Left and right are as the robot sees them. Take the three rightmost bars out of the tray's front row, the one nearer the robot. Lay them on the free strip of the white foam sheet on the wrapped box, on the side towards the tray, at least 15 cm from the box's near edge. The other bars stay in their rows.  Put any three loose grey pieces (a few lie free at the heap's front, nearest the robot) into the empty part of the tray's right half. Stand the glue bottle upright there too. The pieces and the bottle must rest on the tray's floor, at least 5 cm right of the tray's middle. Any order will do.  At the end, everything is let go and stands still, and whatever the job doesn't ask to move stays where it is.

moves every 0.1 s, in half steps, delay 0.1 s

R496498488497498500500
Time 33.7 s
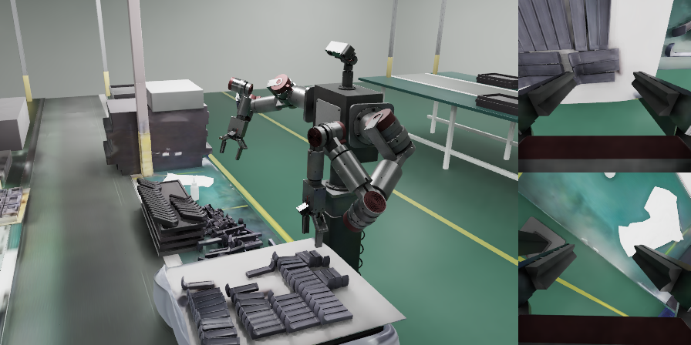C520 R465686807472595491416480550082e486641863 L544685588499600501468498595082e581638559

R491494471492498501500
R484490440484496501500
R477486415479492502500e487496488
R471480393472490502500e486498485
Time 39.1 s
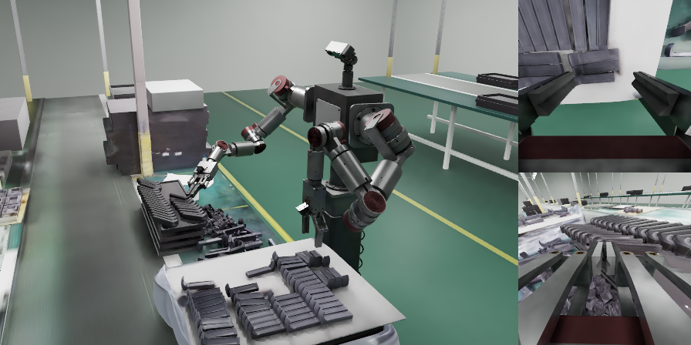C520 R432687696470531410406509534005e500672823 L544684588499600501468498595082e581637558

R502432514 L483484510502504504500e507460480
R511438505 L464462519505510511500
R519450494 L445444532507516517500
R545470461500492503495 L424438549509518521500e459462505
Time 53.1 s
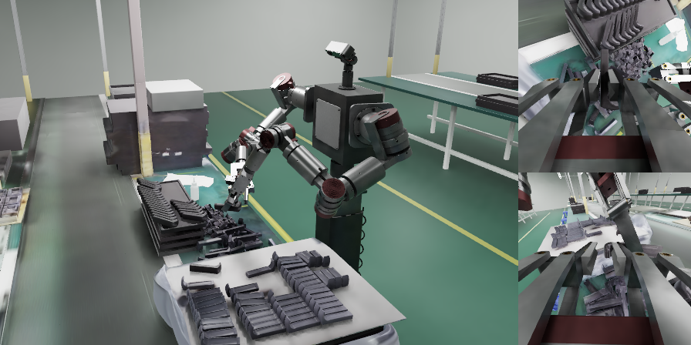C520 R486671641502532405400508501023e503663784 L472675637458582538523469592012e557635577

R480488579 L512500415486498502490
R450504597507506500500 L516500388483498503490
R429516604513512499500 L518500375480496503490
R416522604513512499500 L520502369479494502490
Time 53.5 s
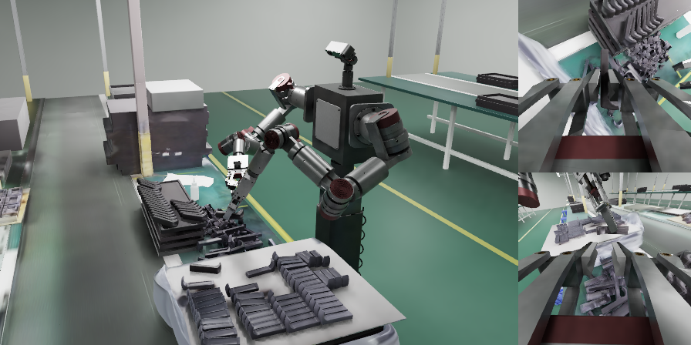C520 R478670659499535406401509504023e499666797 L475675616456585528523481595012e563633569

R414522603513512499500 L520502369479496502490
R414522603513512499500 L519504374480496503490
R414520603513512499500 L518506378480494503490
R414520603513512499500 L514524402484496501490
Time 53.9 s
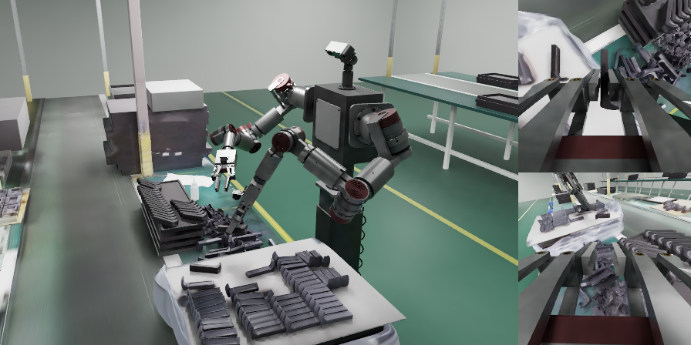C520 R464673677493542410401509512023e494666808 L479676593454588515521494598012e570631562

R416520604513512499500 L510538424490496500490
R423518595511512498500 L506554453
R430516585510510500500 L503564472
R444520561510508500500 L501556488
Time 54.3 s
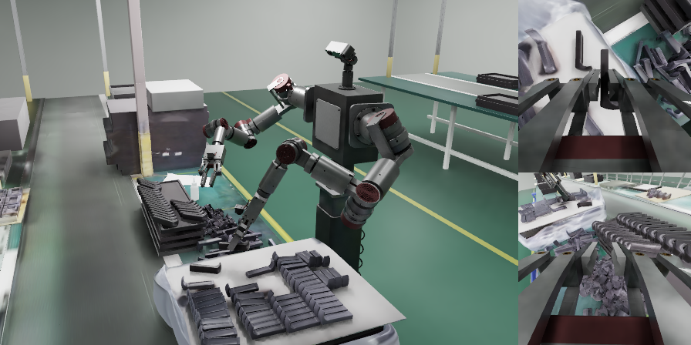C520 R448677697486550414402508520023e489664820 L480684580453588509520501598012e577632559

R454522541508508499500 L502544494
R469526502 L501532498
R480532476 L503526500
R491524471 L501514498
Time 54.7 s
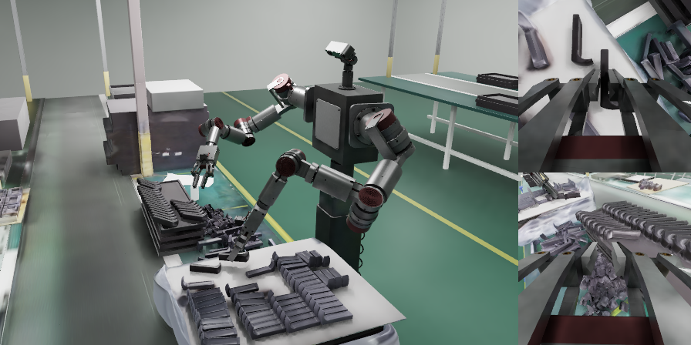C520 R439682702483554417403508525023e488663823 L480691578453588509519500598012e579636559

R496516478 L500506500
R498506489
R501502496
hold
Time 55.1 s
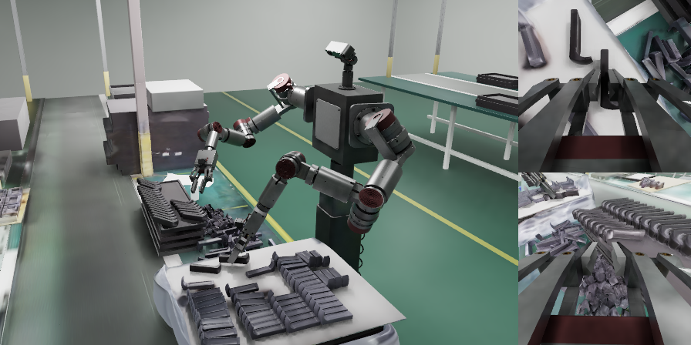C520 R438685698483553417403508525023e488664819 L480693578453588509519500598012e580636559

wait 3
R497502493492498501500 L502500501500500500521
R495504487486498502500 L503500500500500500521
R500508493491500499500 L501498498500500500518
R503504500
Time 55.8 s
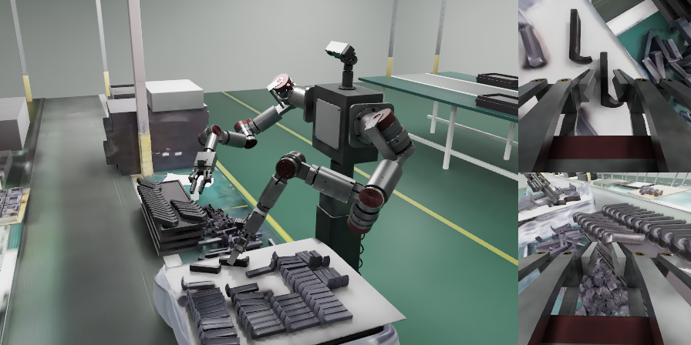C520 R438685697483548414403508523023e491665819 L480693578453588509519500598030e580636559

R496504485484498501500 L503490500
R489508470469496502500 L506482499
R494514471473498496500 L512460496
R498512472483500496500 L518440496
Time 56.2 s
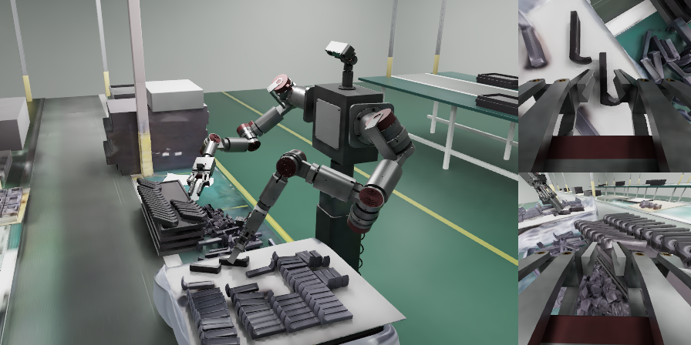C520 R436686693485537408402508520023e494668818 L481690579454588509520500598030e580635558

R498508469491500499500 L518436496
R497510466 L516444494
R498508469 L511462495
R499506474 L505474496
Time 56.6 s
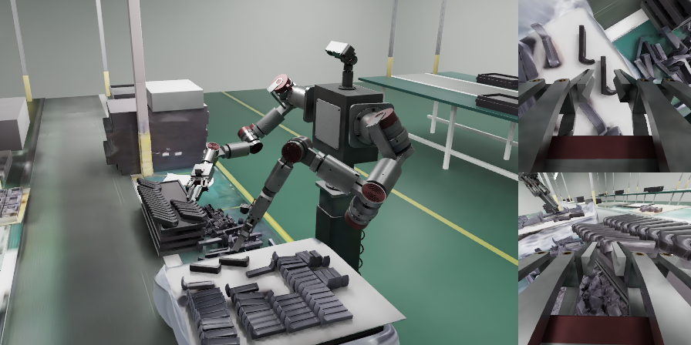C520 R435689687485531406402510519023e496669813 L484680578454588509520501598030e580631557

R500502486500500500477 L503488500
R499498494500500500477 L500494500
R500498500500500500487
R500500500501500498495
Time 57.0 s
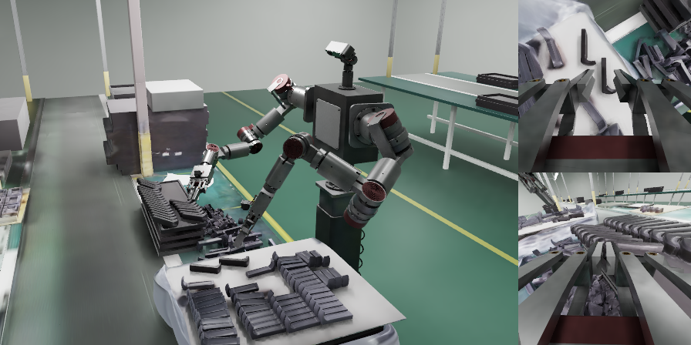C520 R435689685485531406402510519005e496668810 L485677578453588509520501598030e580630556

R500502500501500498495
R500500500500500500495
hold
hold
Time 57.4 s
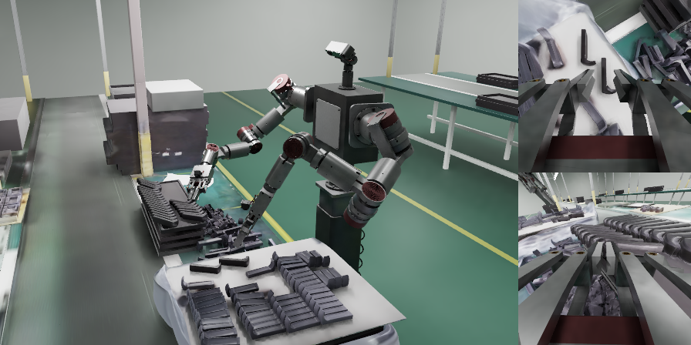C520 R435689684485532406402511519005e496668810 L485677578453588509520501598030e580630556

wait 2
R499486502
R499472504
R499452509
R499438512
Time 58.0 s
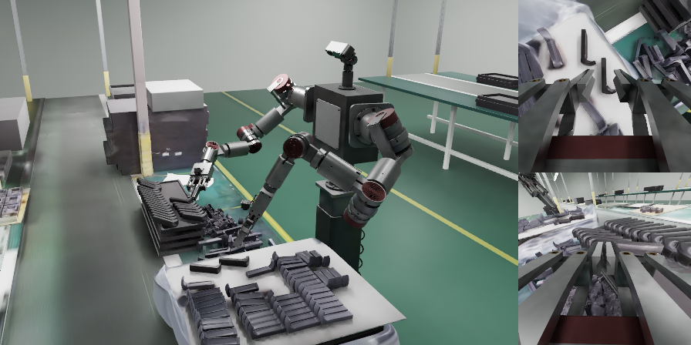C520 R435684685485532406403512520005e495667811 L485677578453588509520501598030e580630556

R503442510
R509452504
R533466477500496503495 L500496510503502500500
R554476455500492503495 L498490520506502499500
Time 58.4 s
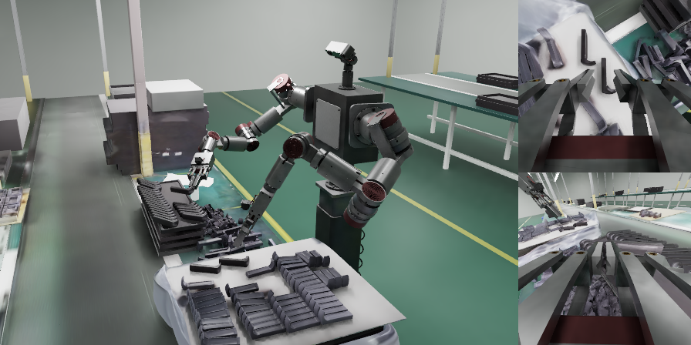C520 R438674685485532406402511519005e493666812 L485677578453588510520500598030e578630557

R576488431499490502495 L492476549511502498500
R586494417499490502495 L489464573515502496500
R594496410499490502495 L485460600518504496500
R594496410500490503495 L482462615520504497500
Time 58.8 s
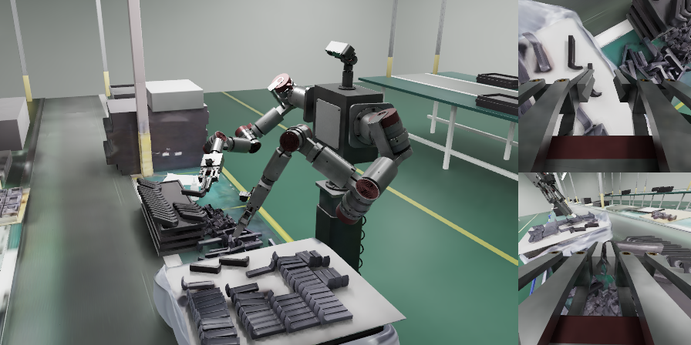C520 R452673672491532406401510513005e495666805 L484672589455588517520491598030e574629559

R594498410500490503495 L481470624520506497506
R594496410499490502495 L482476625520506497506
R590496415500490500495 L484478619517504497507
R585496418500490500495 L485482610514504498505
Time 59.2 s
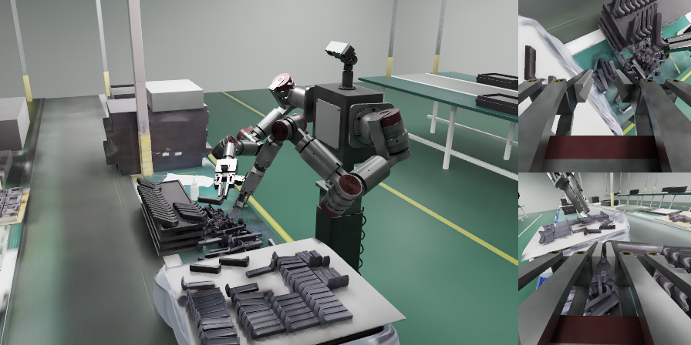C520 R470673654497532405401509507005e500666793 L480666613459586530522477595035e564628566

R570494432499492502495 L488486590513504499505
R558494446499494502496 L489488573510504500500
R538496463 L492492549506502499500
R526498477500496500496 L495494531504502498500
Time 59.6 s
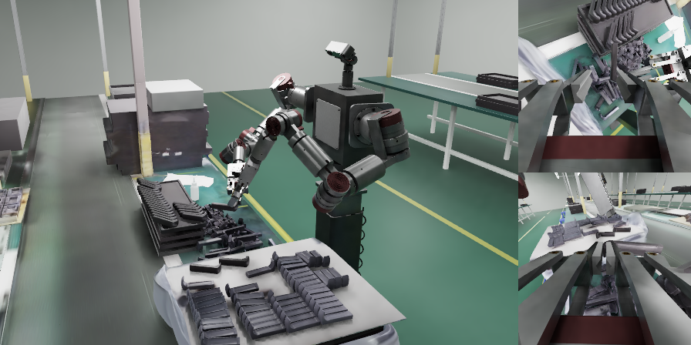C520 R484672641501532405400509502005e504663783 L478663631461584538523469592039e557628572

R511498491 L500496514
R502498497 L501498506
hold
hold
